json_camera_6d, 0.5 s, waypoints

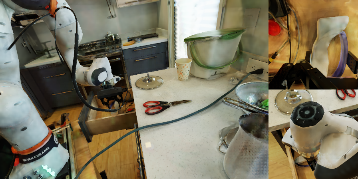R -132 118 877, 16 86 49, -98 20 -3, 63. Camera 373, -16 -86 -49
{"arm": {"position": [-0.132, 0.118, 0.877], "rotation": [0.127, 0.476, -0.870, -0.979, 0.203, -0.032], "gripper": 0.063}}

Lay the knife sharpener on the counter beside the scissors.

{"arm": {"position": [-0.145, -0.030, 0.753], "rotation": [0.133, 0.469, -0.873, -0.979, 0.202, -0.040], "gripper": 0.023}}
